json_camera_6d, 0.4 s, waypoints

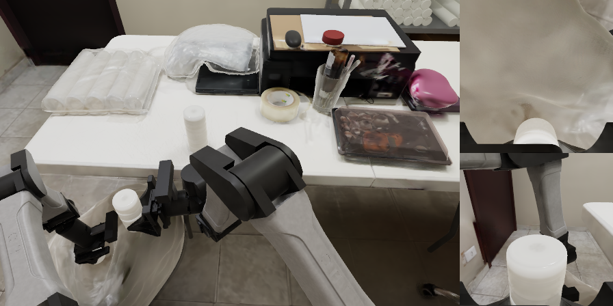R -227 156 634, -99 12 2, -7 -73 68, 51. L -447 331 870, 24 63 74, 25 70 -67, 51. Camera 514, -1 -67 -74
{"right": {"position": [-0.227, 0.156, 0.634], "rotation": [-0.092, -0.677, -0.731, -0.074, -0.727, 0.683], "gripper": 0.051}, "left": {"position": [-0.447, 0.331, 0.870], "rotation": [0.937, -0.348, -0.006, 0.255, 0.697, -0.671], "gripper": 0.051}}

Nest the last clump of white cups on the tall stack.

{"right": {"position": [-0.227, 0.157, 0.634], "rotation": [-0.093, -0.678, -0.729, -0.075, -0.726, 0.684], "gripper": 0.048}, "left": {"position": [-0.434, 0.249, 0.716], "rotation": [0.935, -0.355, 0.012, 0.280, 0.714, -0.642], "gripper": 0.047}}
